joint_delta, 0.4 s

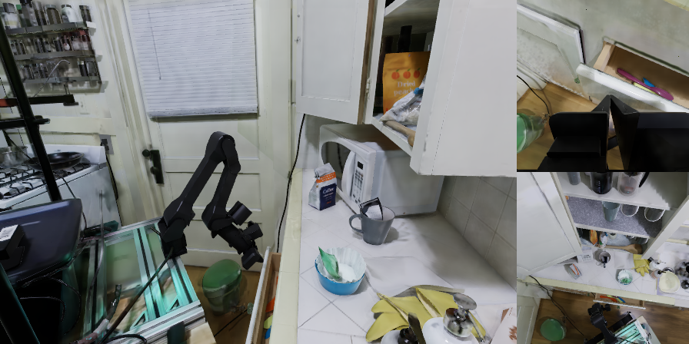R joints 0 130 13 64 18 9, 271 -53 -108, 57 -30 -76, -30 -94 15, 0. Camera -73 -691 510, 45 82 -36, 87 -50 -4

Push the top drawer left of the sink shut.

R480560521594511498500
